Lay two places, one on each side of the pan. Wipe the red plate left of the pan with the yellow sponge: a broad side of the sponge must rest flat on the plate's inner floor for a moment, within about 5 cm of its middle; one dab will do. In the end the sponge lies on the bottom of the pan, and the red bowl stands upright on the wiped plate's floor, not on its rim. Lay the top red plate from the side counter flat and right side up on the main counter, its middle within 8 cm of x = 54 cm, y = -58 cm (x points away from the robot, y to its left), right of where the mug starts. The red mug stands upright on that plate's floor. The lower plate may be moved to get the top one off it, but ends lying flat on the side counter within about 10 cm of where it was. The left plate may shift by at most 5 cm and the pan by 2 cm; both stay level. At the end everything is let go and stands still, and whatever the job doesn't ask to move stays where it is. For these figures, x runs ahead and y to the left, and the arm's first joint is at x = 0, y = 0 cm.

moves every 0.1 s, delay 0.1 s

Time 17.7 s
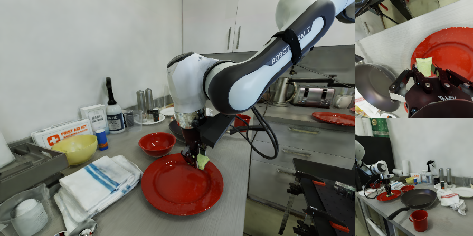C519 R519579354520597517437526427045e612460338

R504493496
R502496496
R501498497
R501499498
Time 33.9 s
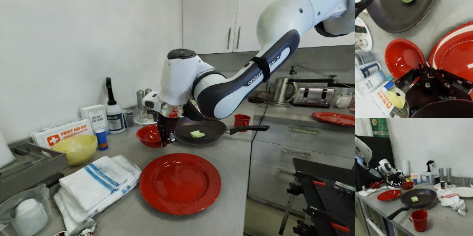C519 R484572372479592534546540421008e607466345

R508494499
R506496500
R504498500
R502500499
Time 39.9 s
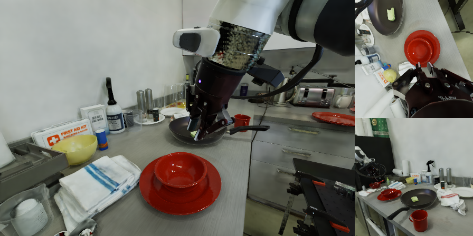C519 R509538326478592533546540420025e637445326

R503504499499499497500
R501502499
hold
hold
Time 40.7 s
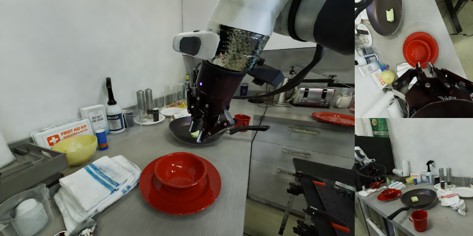C519 R511539326480593532548538421025e637446327

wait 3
R501501507501502500500e499500501
R501504525502505500500e498501504
R502508554503511500500e497501509
R506512589505518501500e495502514
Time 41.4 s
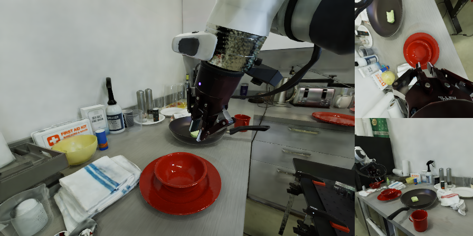C519 R511539329481593532546537420025e637446328

R514517623508525501500e495503520
R528522650510531502500e495503525
R525518612509524502500e497502519
R540521622510526502500e500502522
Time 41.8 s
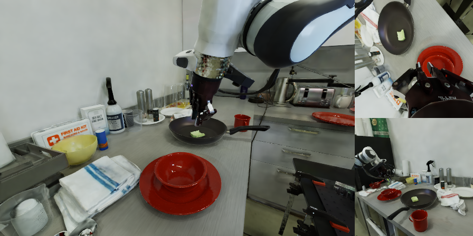C519 R516543364492591540528541413025e635446333

R559522635511531502500e503502525
R550517604510524502500e505501518
R574521625511529501500e507502524
R600524636513533501500e511503528
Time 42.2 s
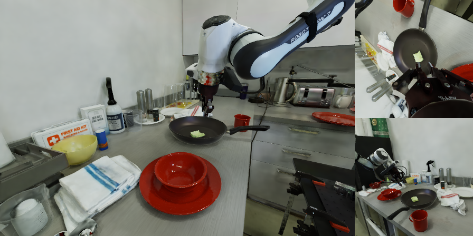C519 R531549403506588548504548412025e635448341

R581519603511526502500e510501521
R609523613512530501500e515502526
R573516569509520502500e511501516
R606520582511525501500e516502520
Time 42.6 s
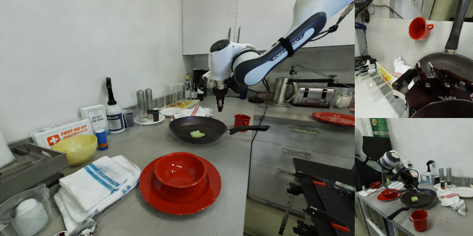C519 R561555439524583551480556419025e638449350

R642523589513531499500e522502525
R616519568511524500500e519501519
R644523566511528499500e525503522
R661525554512530498500e530503522
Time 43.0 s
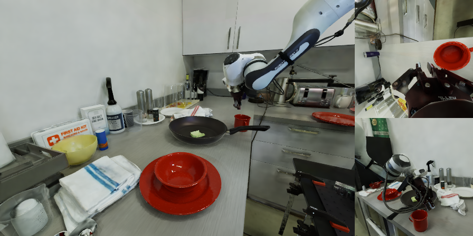C519 R600559464542577548461563433025e643450357

R621519534510522499500e523502515
R641522525510524498500e528502515
R651522511510526498500e532502514
R612517504509519499500e524501508
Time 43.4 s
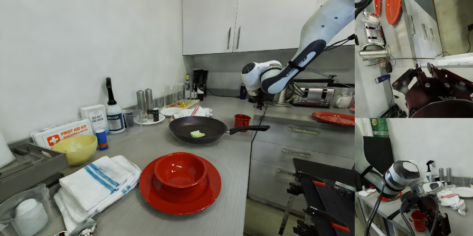C519 R646565477559571539448570452025e652451364

R624519494509520498500e528502508
R626519483509521498500e530502506
R633520472509522497500e533502505
R629521464508521497500e533502503
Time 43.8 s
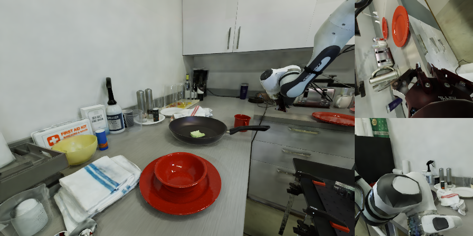C519 R688569476571565526442575470025e661452367

R608519462507517498500e529502501
R576517467506512499500e522501499
R542513477506507500500e513499497
R514509488505502501500e505498496
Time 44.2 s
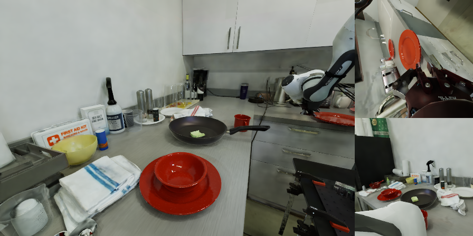C519 R724573465578561512441579485025e670454369

R498506495505499502500
R492505498505497502500
R491505499504497502500
R492504499504497502500
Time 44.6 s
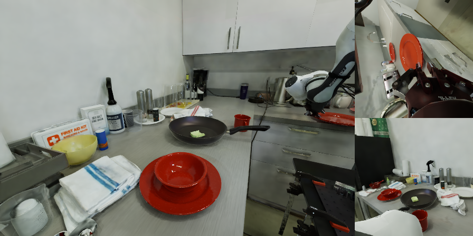C519 R728574463579561511440579487025e671454369

R492504498504497502500
R493503497503498501500
R496501497
R498498497
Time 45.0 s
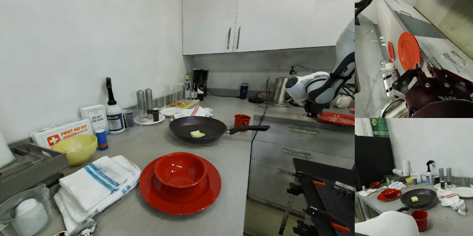C519 R726576463578562514440579488025e671454369

R500496499
R500496499
R501497500
hold
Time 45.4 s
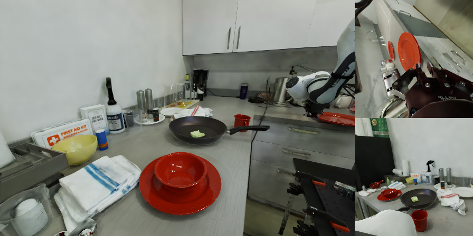C519 R726575463578561515440579489025e671453368

hold
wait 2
R507509508500498500500
R512515513
R516520517500497500500
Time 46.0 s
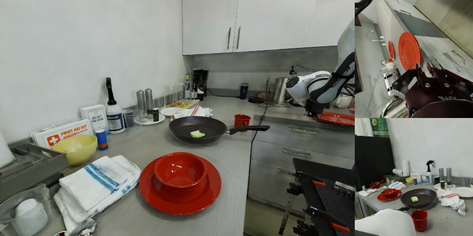C519 R726575463578561515440579488025e671453368

R517520520500497500500
R517517523
R515514522
R514511521500499501500
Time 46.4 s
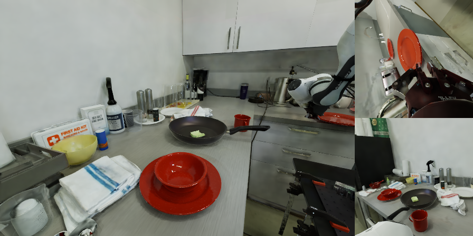C519 R730578465577561517441579486025e672455371

R512509519
R512509517500498501500
R512507513
R513507509
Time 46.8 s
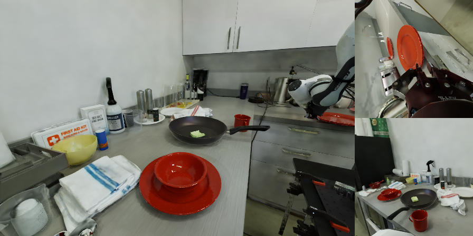C519 R732579469577561518440579486025e674457373

R512506507
R509506507
R507505507
R505505508
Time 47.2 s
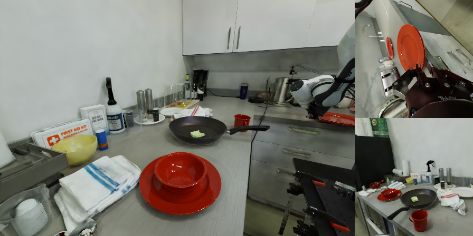C519 R734580469577561519440579486025e674457374

R504505508
R504505507
R503504505
R501503503
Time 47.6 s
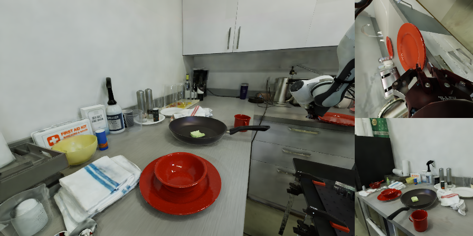C519 R735581470577561519440579486025e675458375

hold
hold
R499498499
R499498499
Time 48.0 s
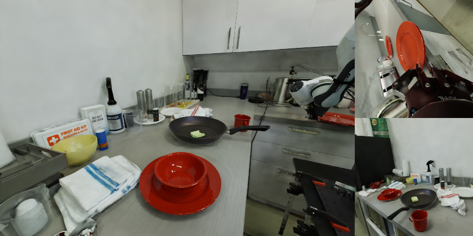C519 R735581471576562519440579485025e676459376

R500498498
R500498498
R500498498
R500498498
R500498498
R500498498
R500498498
R500498498
R500498498
R499499498
R499499498
R499500498
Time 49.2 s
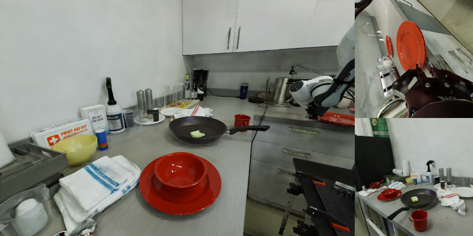C519 R735581471576562519440579485025e676459376

R499500498
R499500498
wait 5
R504500498
R509500496500502500500
R512500494
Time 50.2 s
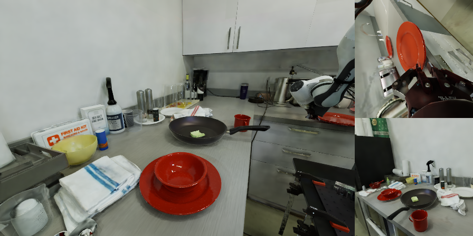C519 R735581470576562519440579485025e676459375

R515500492500503500500
R516500492500503500500
R515500492500503500500
R513498495
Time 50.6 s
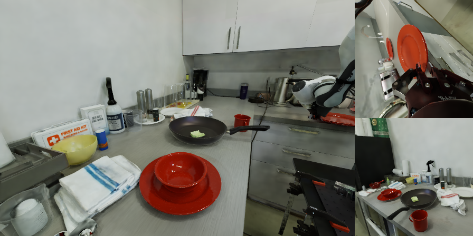C519 R739581468577562517440579486025e676459375

R512496498
R512494499501502497500
R513492500501501494500
R512490501502501488500
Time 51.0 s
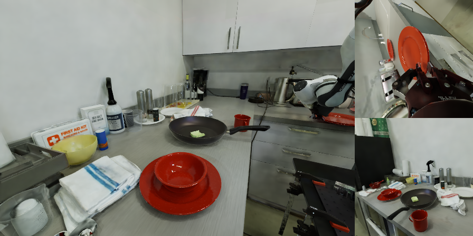C519 R741580468577561517440579487025e677458375

R512487501504501483500
R509489502506501479500
R506491504508501477500
R506495505508501477500
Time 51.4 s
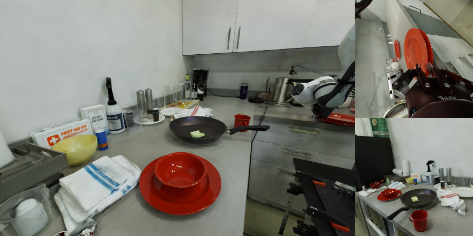C519 R743576467585549517452587487025e675459376

R506498506508501477500
R508500507507501480500
R509501508507500482500
R510500509506500486500
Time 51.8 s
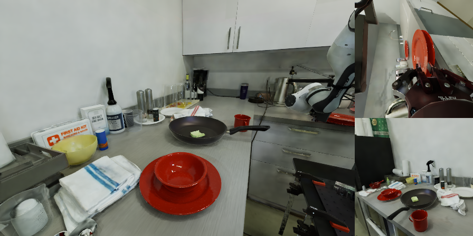C519 R743575466593530519471595491025e672462380

R511499510506500489500
R525499514505500493500
R538499517505500495500
R540499517505500496500
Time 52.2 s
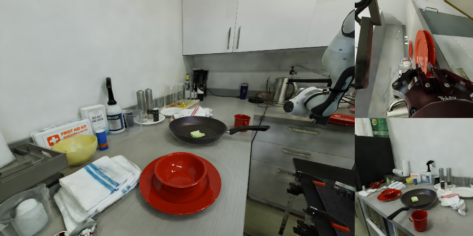C519 R745575466596522519479597492025e671465383

R536502517504500498500
R524505515504499499475
R514505514504499500475
R508505513503499500479
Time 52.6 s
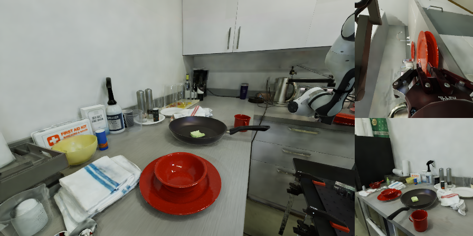C519 R754574467596519518482598494017e674466385

R506504513503499501488
R506503512503499501495
R506502512503499500500
R506498511503499500500
